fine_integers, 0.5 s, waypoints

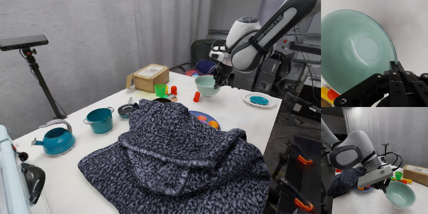R 584 -199 128, 28 -21 -94, -77 53 -35, 4. Camera 297 569 500, 57 -62 -54, -75 -66 -4
58438,-19915,12817,-13663,26124,-4862,393

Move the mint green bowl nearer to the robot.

47335,-12807,11339,-11875,27040,-4861,5
